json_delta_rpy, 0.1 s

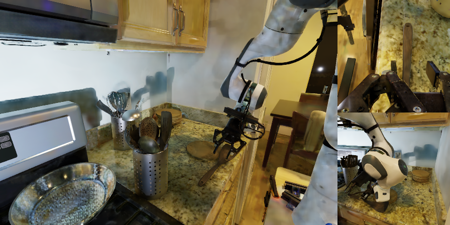R 330 -74 69, 10 74 -66, 98 3 19, 49. Camera 137 550 460, 57 -76 -32, -80 -60 1

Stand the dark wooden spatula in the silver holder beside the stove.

{"arm": {"grip": 0.57}}
